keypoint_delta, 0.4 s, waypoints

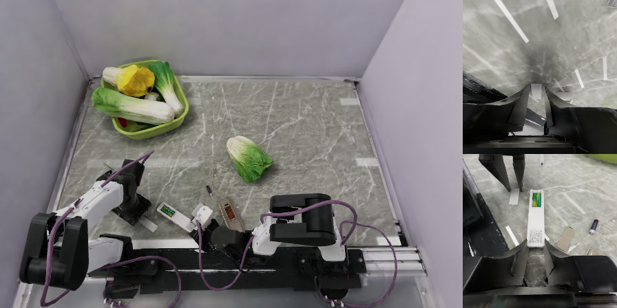R -92 950 294, -79 34 51, 54 0 84, 35. L -265 953 329, -14 99 8, 55 1 84, 34. Camera 969, 2 86 51, 100 -3 0

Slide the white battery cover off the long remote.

R500500500506500510494500490 L500487501497499496502499504
